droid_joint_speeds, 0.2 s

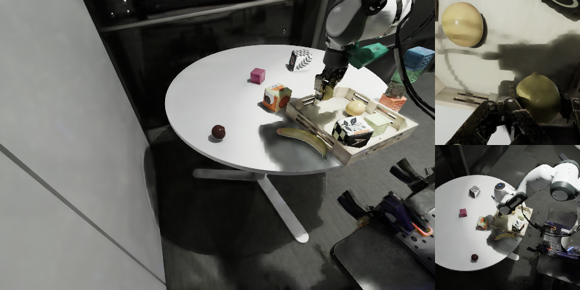R joints -2 28 -3 -120 5 148 -17, 577 -57 94, 0 0 -100, -16 99 0, 49. Camera 139 529 521, 66 -25 -71, -43 -90 -7

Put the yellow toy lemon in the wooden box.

[0.00, 0.12, 0.01, 0.01, 0.02, 0.10, -0.01, 0.89]
